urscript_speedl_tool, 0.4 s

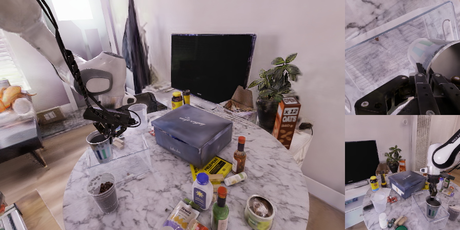R -289 404 574, -27 96 0, -96 -27 2, 7. Camera 584, -4 47 88, 100 8 0

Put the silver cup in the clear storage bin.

speedl(in_tool([0.000, -0.024, 0.095, 0.01, 0.01, 0.00]), a=5)
rq_move(235)
